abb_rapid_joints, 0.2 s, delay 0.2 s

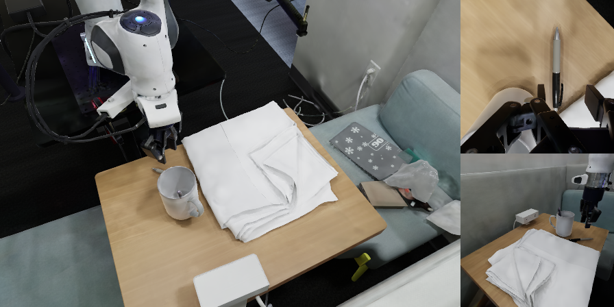R joints 4 18 -8 -155 -20 178 -20, 390 -15 104, 3 -6 -100, -56 83 -6, 47. Camera 882 -125 717, -52 32 -79, 52 85 0
MoveAbsJ [3.6,18.3,-8.2,-155.2,-20.1,178.1,-19.5], vmax, fine, tool0;
g_MoveTo 47.2;

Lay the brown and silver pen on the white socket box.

MoveAbsJ [5.8,21.7,-9.4,-153.3,-20.5,180.1,-19.1], vmax, fine, tool0;
g_MoveTo 47.5;
